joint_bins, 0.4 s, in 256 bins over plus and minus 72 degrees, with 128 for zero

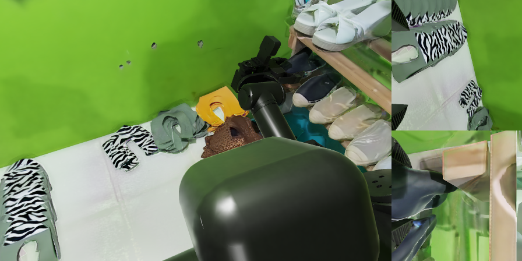R joints -45 -10 1 -63 -23 16 -83, 589 -527 176, 11 -97 -23, -99 -12 0, 68. L joints 49 29 84 -148 49 62 -53, 264 428 225, 74 -34 -58, -41 -91 2, 94. Camera -21 105 805, 59 -25 -77, -39 -92 0

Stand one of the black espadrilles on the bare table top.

135 130 131 116 127 132 125 71 128 128 128 128 128 128 128 255
